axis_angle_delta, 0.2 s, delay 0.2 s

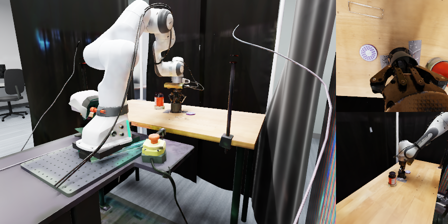R 664 107 40, -2 0 -100, -17 99 1, 18. Camera -517 -625 339, 80 55 -24, 57 -82 0

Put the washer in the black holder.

position: 0.0 -0.6 -0.7; rotation: -0.43 -0.43 -0.79 0.6; gripper: 3.1
